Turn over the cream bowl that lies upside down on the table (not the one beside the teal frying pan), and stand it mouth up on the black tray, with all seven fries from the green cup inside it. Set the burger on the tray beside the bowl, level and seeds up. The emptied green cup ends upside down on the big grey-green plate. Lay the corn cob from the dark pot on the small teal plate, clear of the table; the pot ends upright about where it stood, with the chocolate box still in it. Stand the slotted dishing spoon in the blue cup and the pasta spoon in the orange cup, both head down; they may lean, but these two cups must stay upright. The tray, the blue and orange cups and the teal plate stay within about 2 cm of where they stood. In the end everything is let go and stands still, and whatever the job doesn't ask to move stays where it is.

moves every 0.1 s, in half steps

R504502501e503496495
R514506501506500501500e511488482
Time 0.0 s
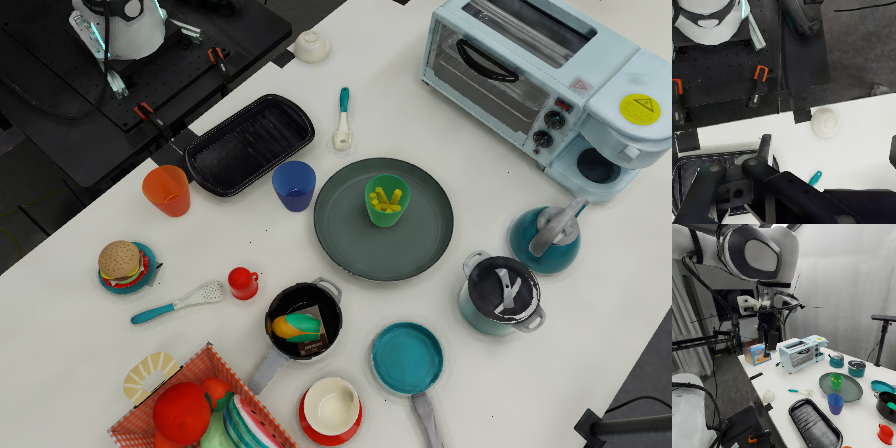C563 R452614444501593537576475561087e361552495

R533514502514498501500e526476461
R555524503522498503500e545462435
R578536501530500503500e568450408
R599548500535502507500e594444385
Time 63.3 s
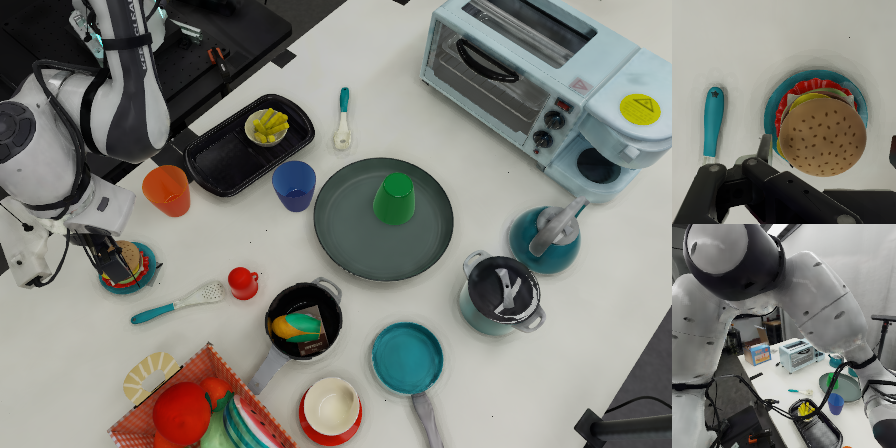C563 R411701337498600501445498584087e422561426

R504522493498500493500
R506522493
R506524493
R506520493
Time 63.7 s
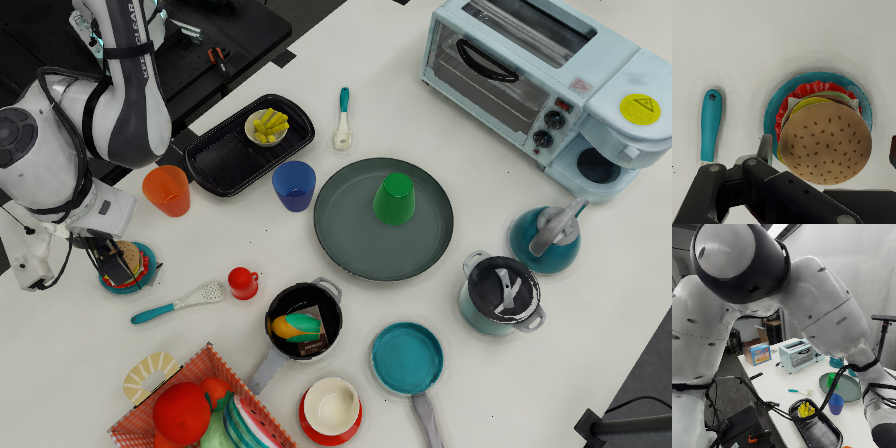C563 R411704337498600501445498584087e423562425

R505516495
R505510495
R505506495
R506504493
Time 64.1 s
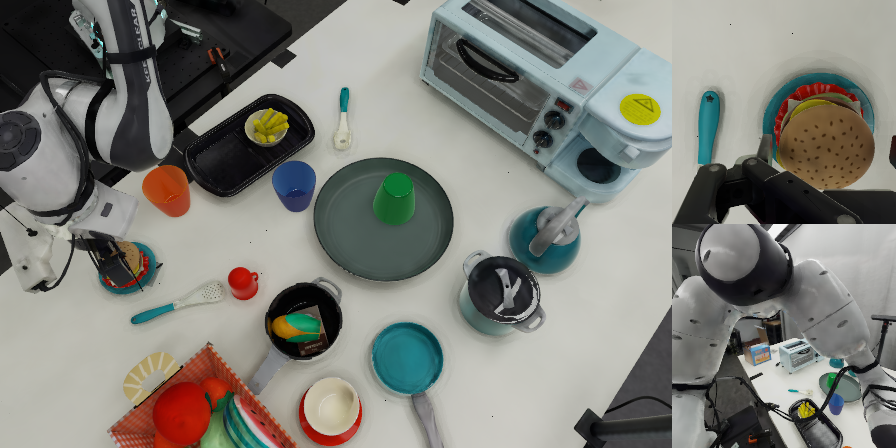C563 R411705337498600501445498584087e423563424

R506504493
R505504495
R502502499
hold
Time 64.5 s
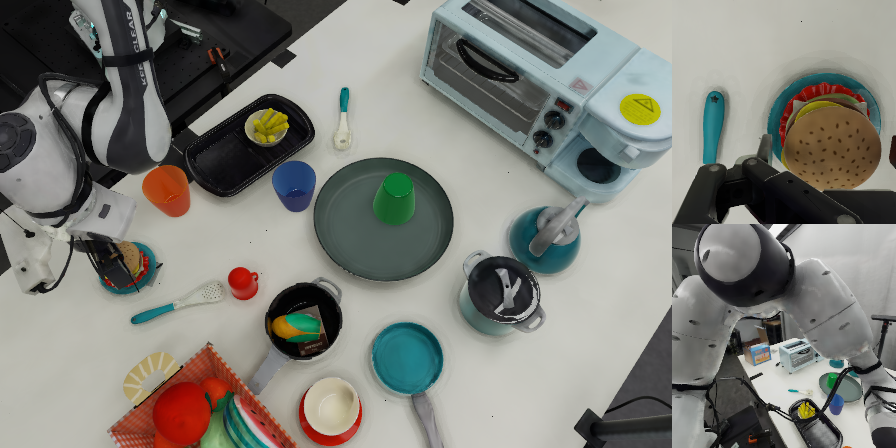C563 R411706336500600500445500584087e422563423

R502500500500500500460
R502498500500500500460
R502498500500500500460
R501498502500500500460
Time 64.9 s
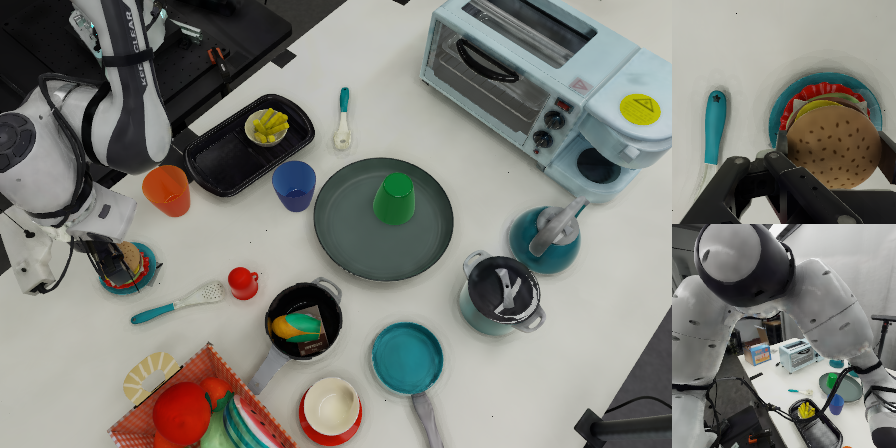C563 R412705335501600500445500584065e422563423

R500500502502500500460
R499502504502500500460
R499502504502500500460
R499500504502500500460
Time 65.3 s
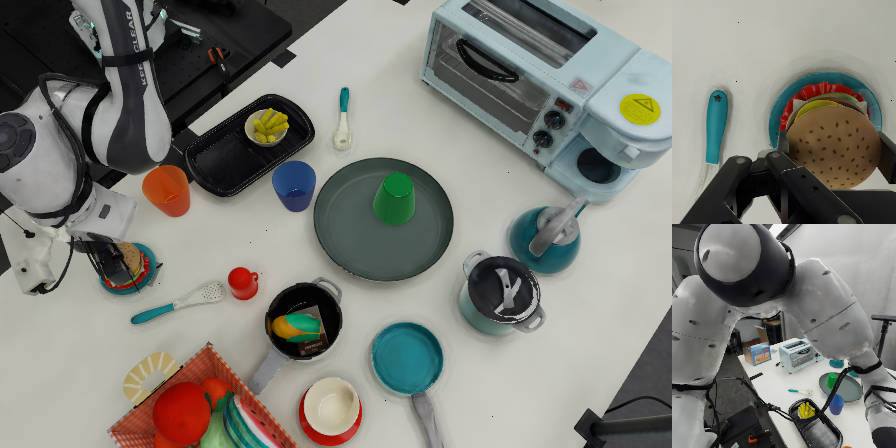C563 R412705335501600500445500584064e422563423

R499500504
R499500504
R499500504
R499500504
R499500504
R499500504
R499500504
R499500504
R499500504
R499500504
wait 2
R500476502
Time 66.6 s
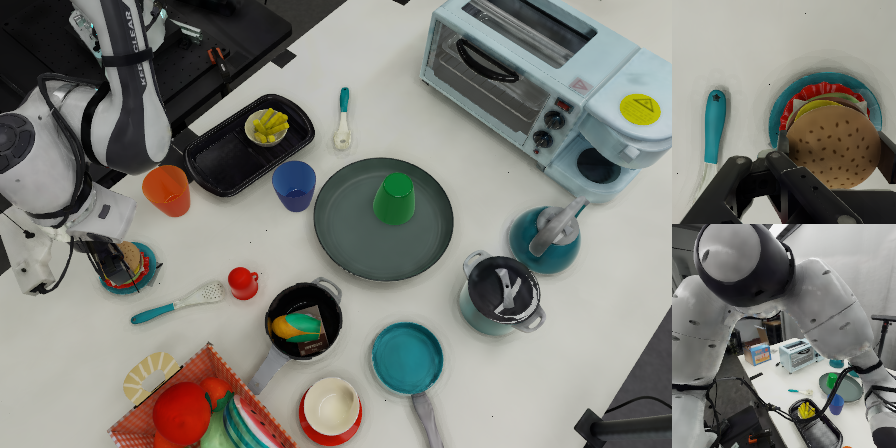C563 R412705336501600501445500584064e422562423

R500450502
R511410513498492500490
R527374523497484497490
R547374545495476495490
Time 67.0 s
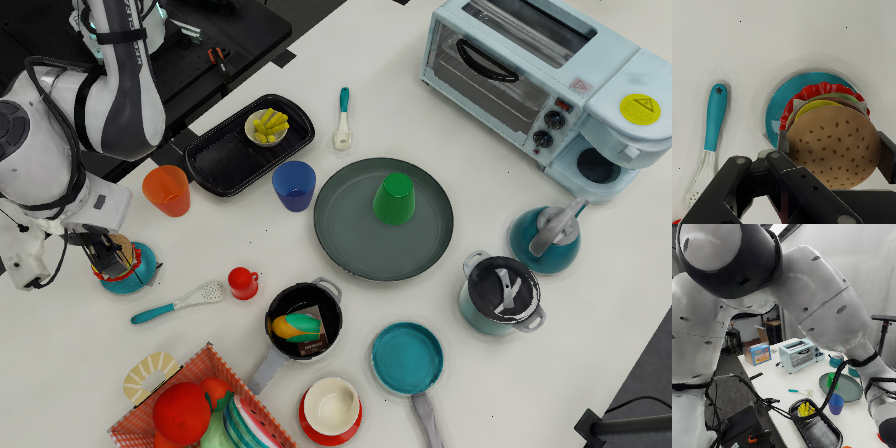C563 R411696336497600502440496580060e420558428

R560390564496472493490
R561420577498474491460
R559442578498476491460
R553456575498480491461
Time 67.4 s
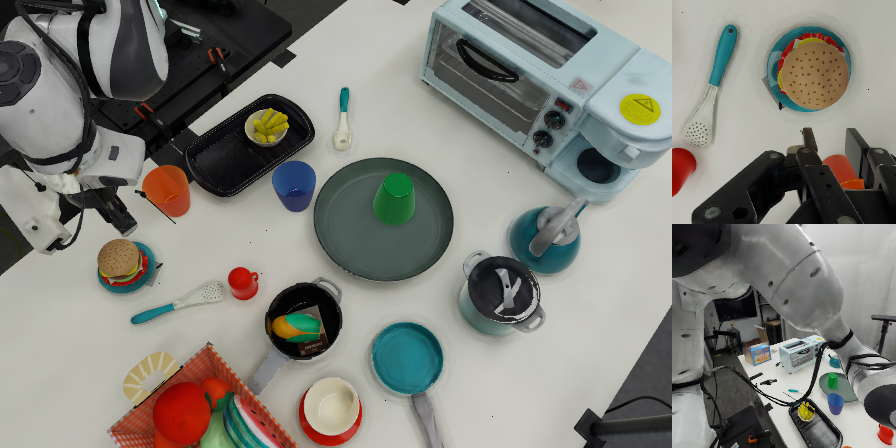C563 R419685345497600502429496570024e413550439

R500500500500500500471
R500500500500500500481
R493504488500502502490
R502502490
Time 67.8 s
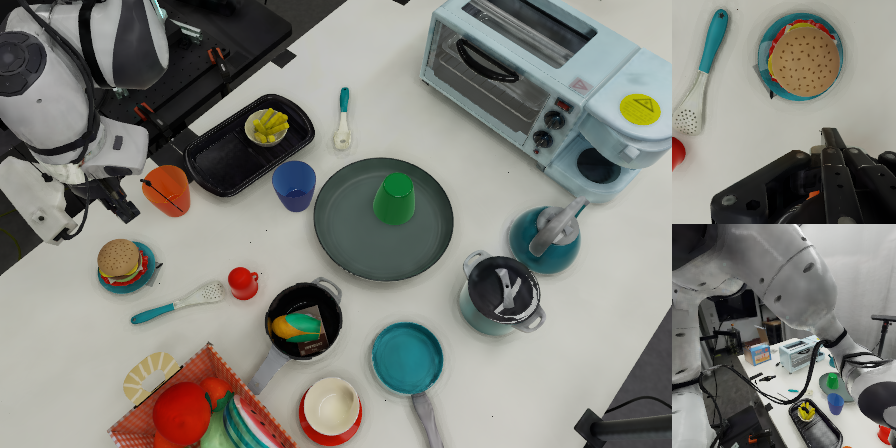C563 R418685348496600503428495570000e411549441

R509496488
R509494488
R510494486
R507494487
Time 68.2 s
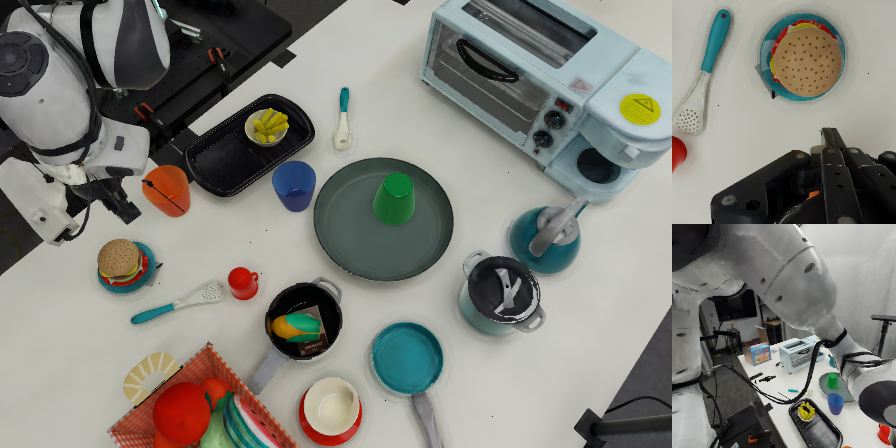C563 R419685347496600503428495569000e412549440

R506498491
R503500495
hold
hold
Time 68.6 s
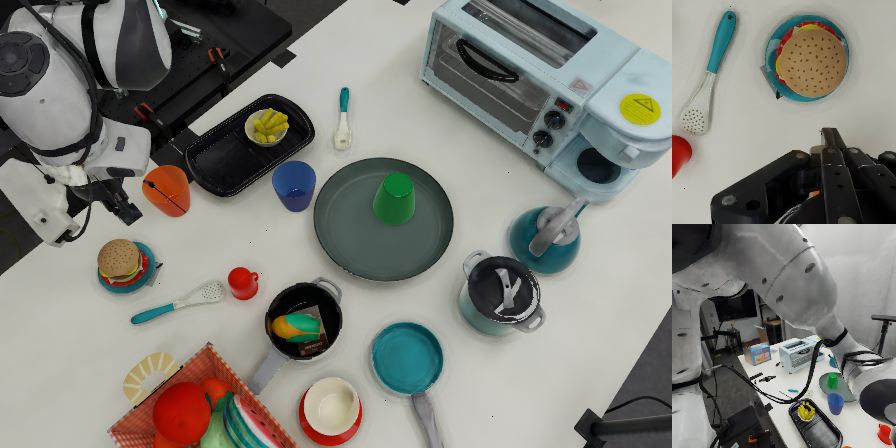C563 R420684346496600502428496569000e412549440

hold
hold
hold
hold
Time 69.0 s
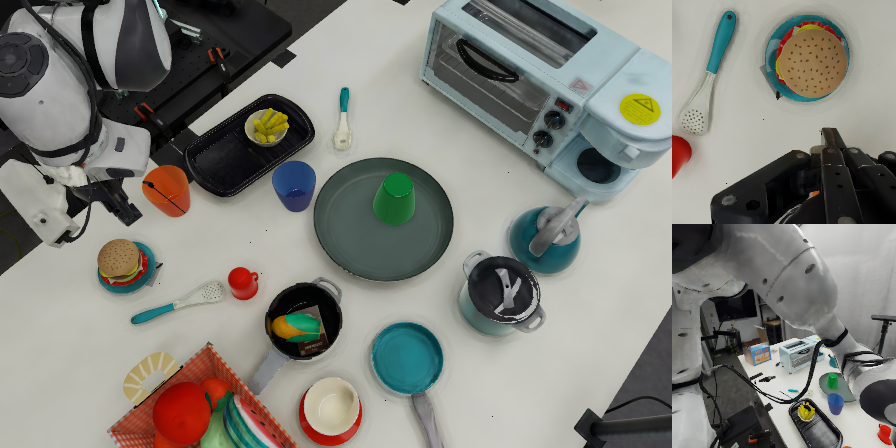C563 R420684346496600503428496569000e412549440

R500500500498500500540
R500500500498500500540
R500500500498500500540
R500500500498500500540
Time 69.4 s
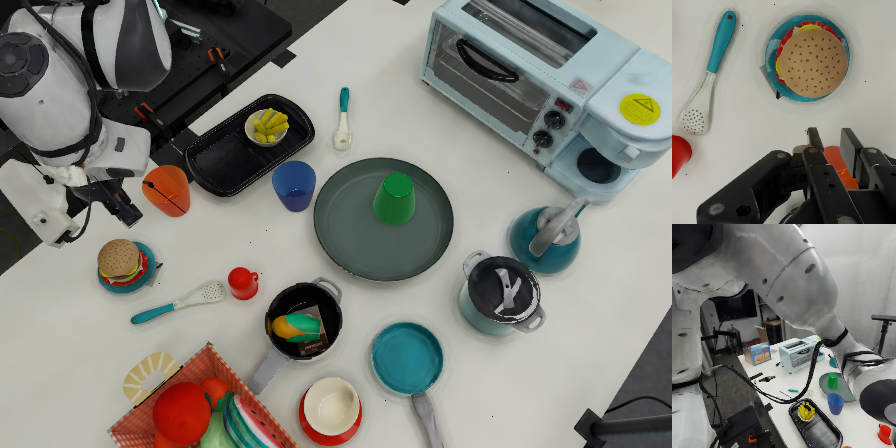C563 R420684346496600503428496569021e412549440

R500500500498500500540
R500500500498500500540
R500500500498500500540
R500500502500500500539
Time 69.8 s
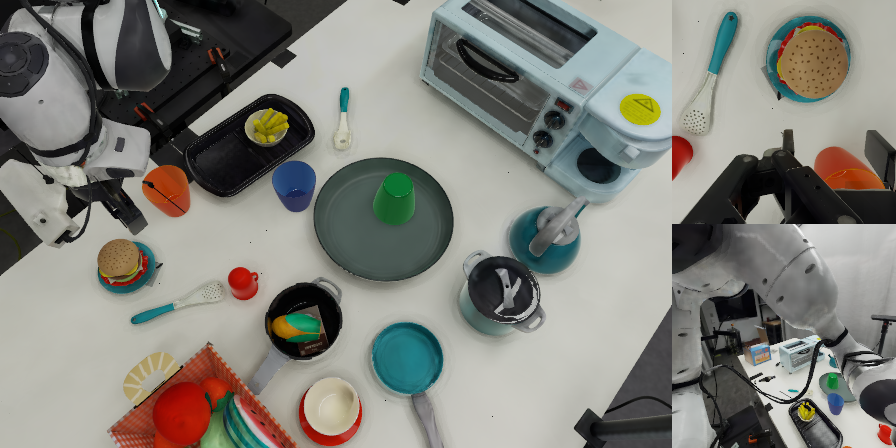C563 R420684346497600502428496569057e412549440

R500500502500500500530
R499500504500500500521
R499500504500500500512
hold
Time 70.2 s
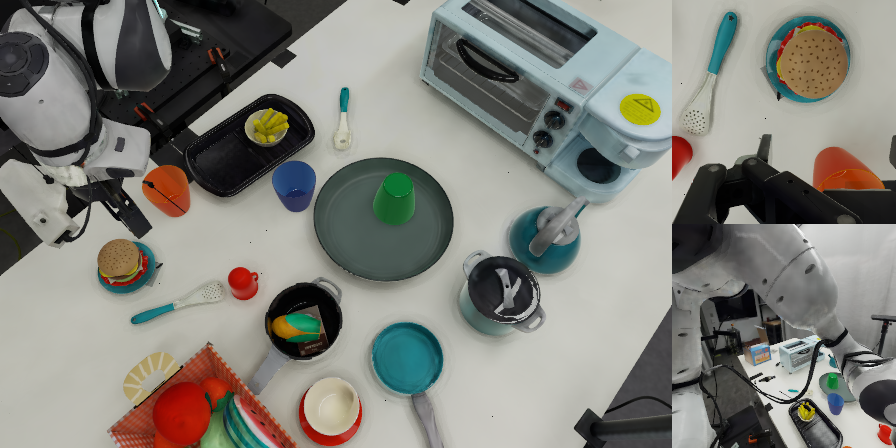C563 R419685346496600502428496569087e412549440

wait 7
R489508487499510498500
R476516471497520495500
R465528460497526495500
R457540450499528498500
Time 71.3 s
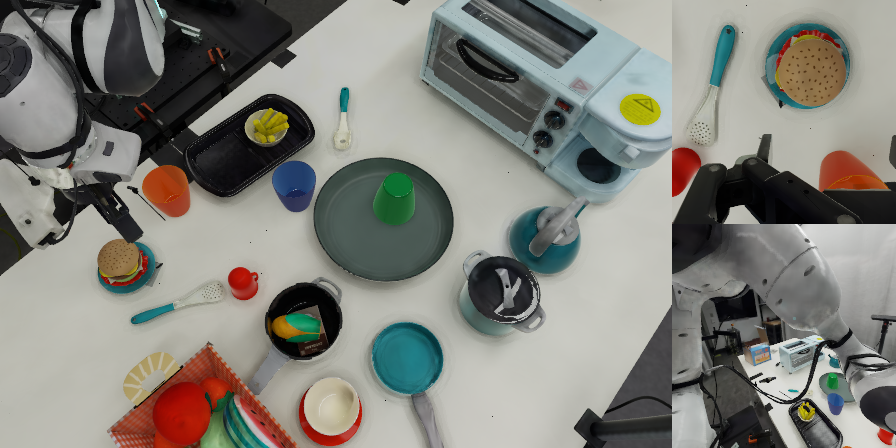C563 R417685344500600501434499575087e412550439

R458554446498528500500
R465564444498526500500
R478574455500518500500
R488576466501510502500
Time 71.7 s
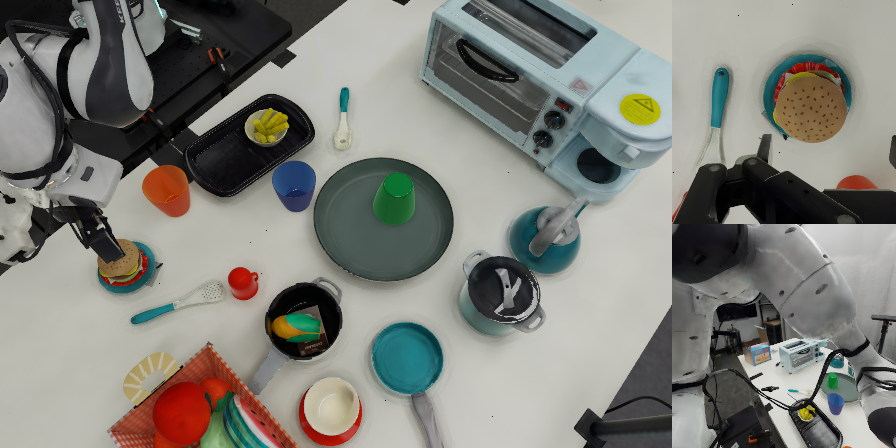C563 R411691340501600499444501583087e416554433

R496570474
R501562478
R503554480
R503546480
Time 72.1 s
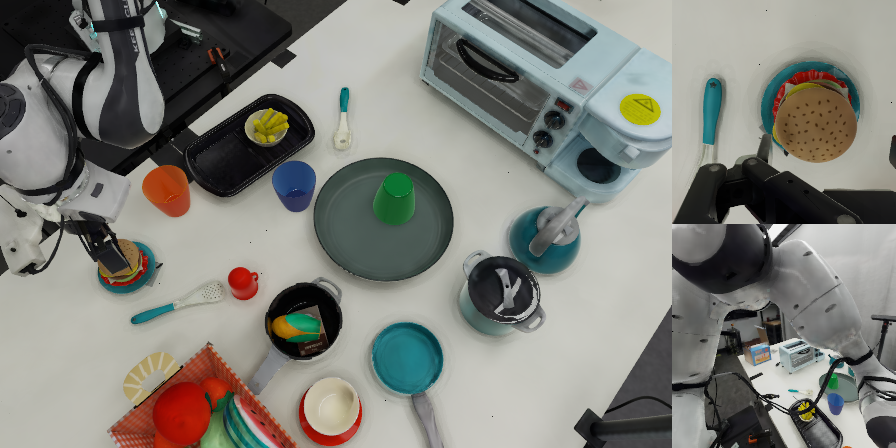C563 R411698339500600499445500584087e420557429

R500542482
R500536482
R500534484
R502536484
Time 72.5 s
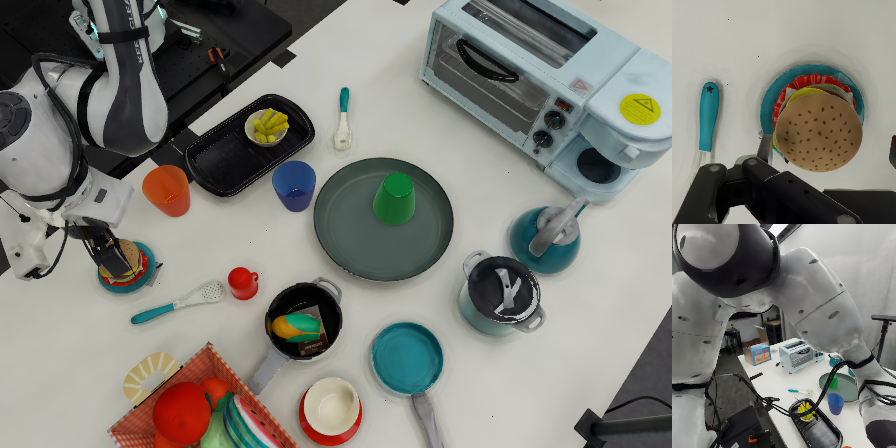C563 R411701339499600499445500584087e421559428

R502538484
R504534484
R502528484
R502524484
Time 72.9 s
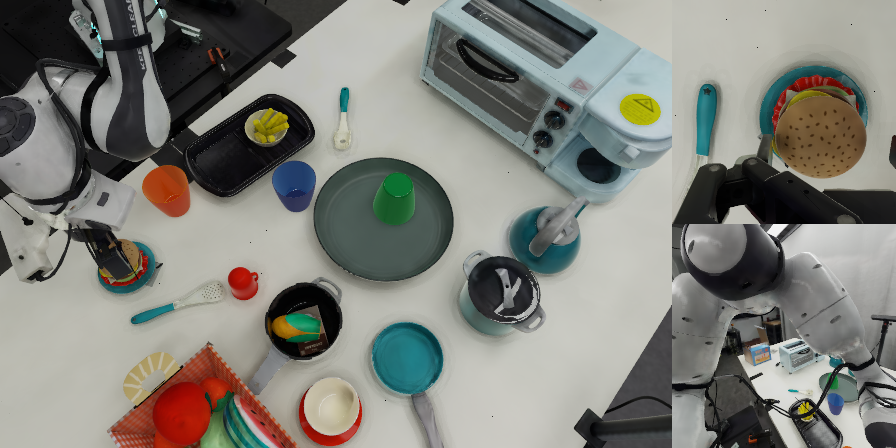C563 R411703338499600499445500584087e422560426

R504522484
R503520486
R503520486
R501518488
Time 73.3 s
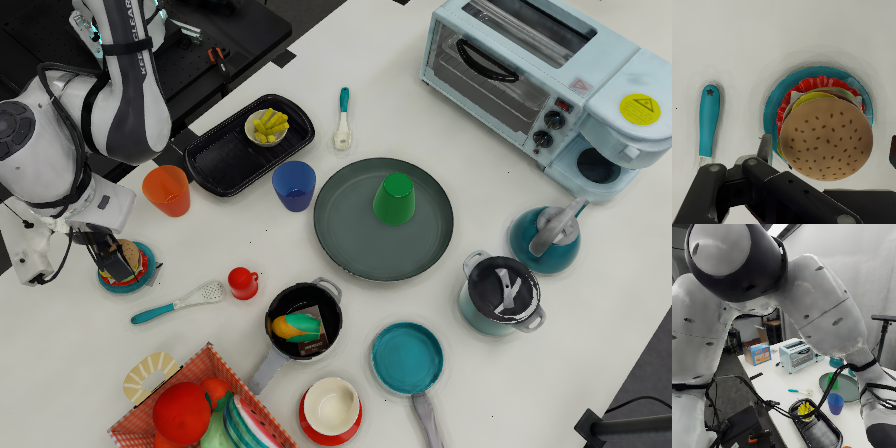C563 R411704338500600499445501584087e422561425

R500514492
R501508496500500498460
R502502499500500498460
R502498500500500498460
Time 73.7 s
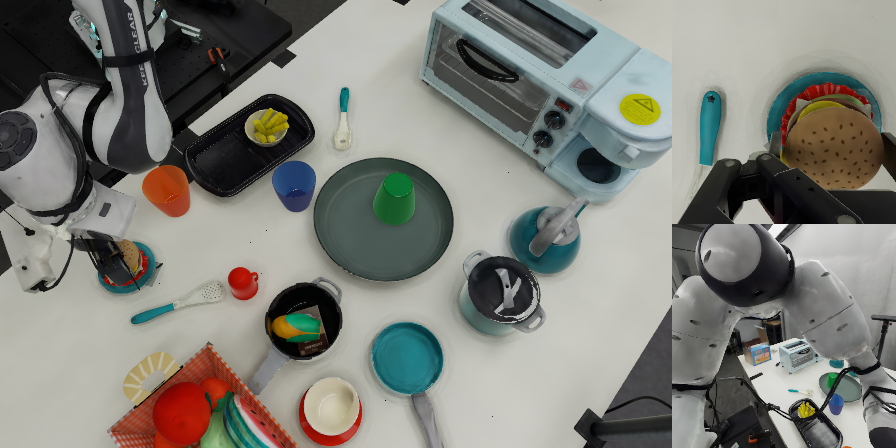C563 R411706336500600500445500584070e423563423

R501496502500500500460
R501496504500500500460
R500498508502500500460
R500498508502500500460
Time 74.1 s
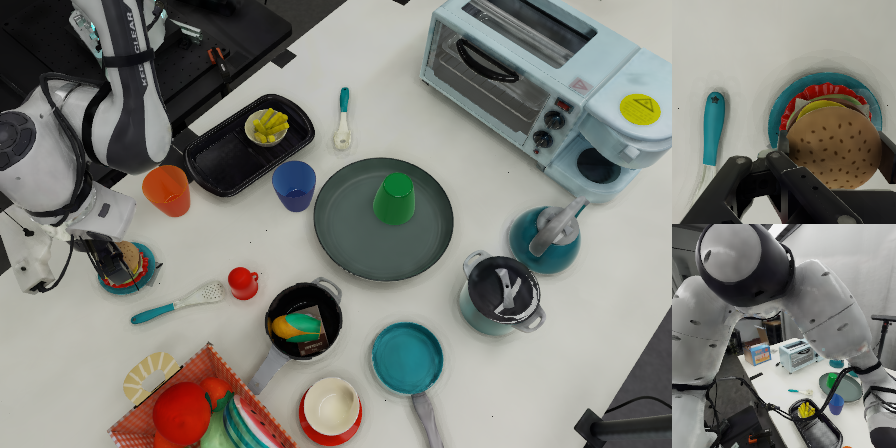C563 R411706336500600499445501584064e423563423

R500498508502500500460
R500498508
R500498506
R500496506
R500496506
R500496506
R500496506
R500496506
R501496504
R499498504
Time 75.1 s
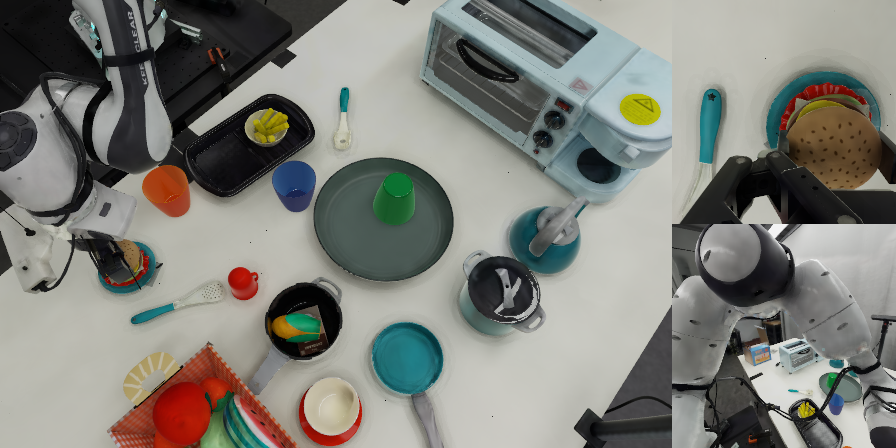C563 R411706337500600500445500583064e423563423

hold
hold
hold
hold
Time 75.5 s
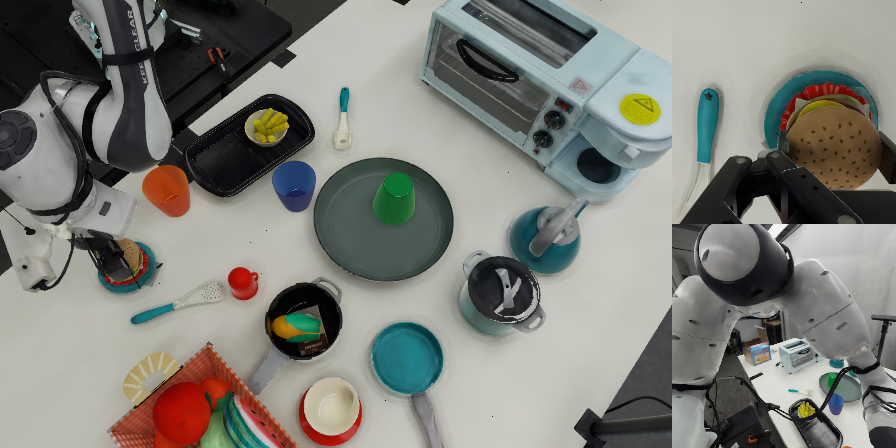C563 R411706337500600501445500583064e423563424

hold
R501498496
R501474496
R501448496
R512412511499490498490
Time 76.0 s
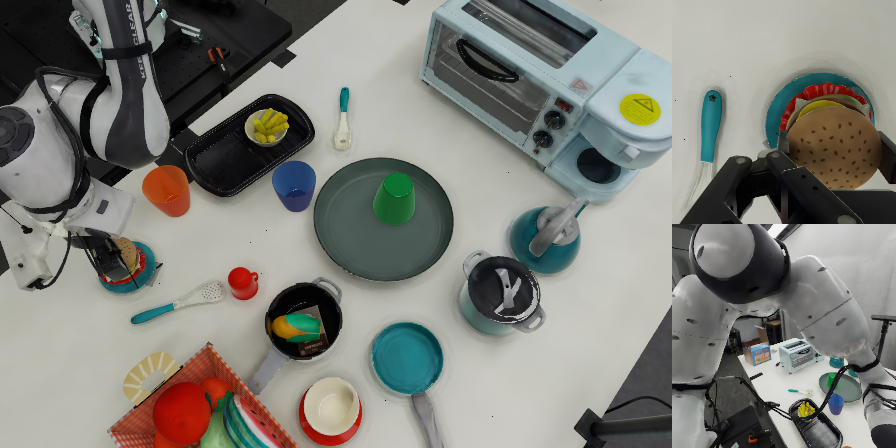C563 R411702336499600500445499583064e422561426

R524384527499482496490
R539390549499474496490
R552404566500470494490
R556432574501472494490
